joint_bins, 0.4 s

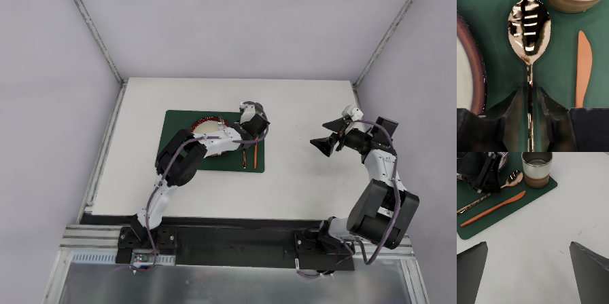R joints -24 79 48 -12 -73 -40, 337 -287 195, 60 78 -19, 79 -61 -2, 86. L joints -47 130 94 -19 -32 -38, 415 -30 26, 71 1 -70, 2 -100 0, 14. Camera -166 15 950, 49 2 -87, 3 -100 -1

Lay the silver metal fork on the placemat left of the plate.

128 128 128 128 128 128 255 128 125 131 123 128 128 58
